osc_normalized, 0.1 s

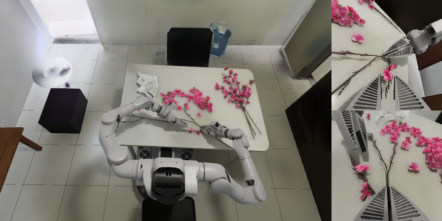R 428 -270 24, 46 52 -72, 81 -58 10, 4. L 428 -134 64, -23 -82 -52, -74 -20 64, 30. Camera -183 28 1367, 49 -1 -87, 3 -100 2

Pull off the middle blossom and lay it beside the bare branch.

[0.000, 0.000, 0.000, 0.000, 0.000, 0.000, 1.00, -0.013, -0.028, -0.018, 0.000, 0.000, 0.000, 0.51]
